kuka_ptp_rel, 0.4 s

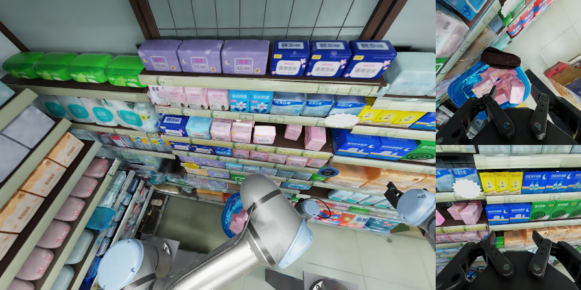R joints -110 -82 -138 -166 -103 173, 382 -520 147, 90 -8 -42, -9 -100 0, 87. L joints -140 -170 -78 -26 94 -11, 325 -264 -381, 0 10 -99, -65 -76 -8, 80. Camera 73 -4 764, 52 19 -83, 20 -98 -10

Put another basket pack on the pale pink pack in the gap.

R: GRIP(87.3)
L: PTP_REL {A1 0.30, A2 -6.92, A3 4.74, A4 -9.73, A5 -5.54, A6 1.69}
L: GRIP(79.5)
